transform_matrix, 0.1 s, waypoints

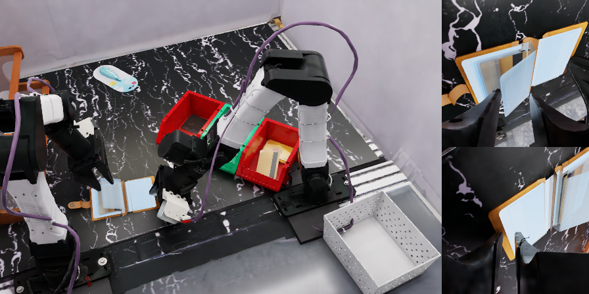R 142 64 18, 7 65 -76, 25 73 64, 15. L 201 178 54, -6 -38 -92, -10 -92 39, 31. Camera -579 169 964, 63 -24 -74, -36 -93 0
right matrix: -0.965 0.252 0.069 0.142 0.235 0.726 0.646 0.064 0.113 0.640 -0.760 0.018; gripper: 0.015
left matrix: 0.993 -0.104 -0.063 0.201 -0.120 -0.917 -0.381 0.178 -0.018 0.386 -0.922 0.054; gripper: 0.031

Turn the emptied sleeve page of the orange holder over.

right matrix: -0.965 0.253 0.062 0.143 0.232 0.727 0.646 0.064 0.119 0.638 -0.761 0.018
left matrix: 0.994 -0.088 -0.059 0.200 -0.105 -0.903 -0.416 0.168 -0.017 0.420 -0.908 0.063; gripper: 0.030
